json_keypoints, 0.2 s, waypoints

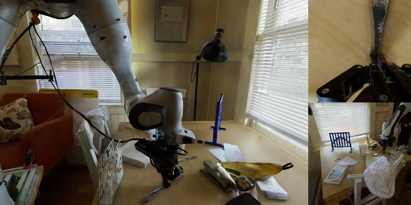R 530 -34 13, 1 0 -100, -35 94 0, 8. Camera 266 -515 440, 39 89 -23, 92 -40 2
{"arm": {"points": [529.0, -34.6, 132.9, 534.7, -47.5, 12.9, 524.8, -21.1, 12.9]}}

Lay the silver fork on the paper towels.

{"arm": {"points": [526.7, -35.9, 145.6, 530.9, -44.9, 25.6, 523.9, -26.1, 25.6]}}
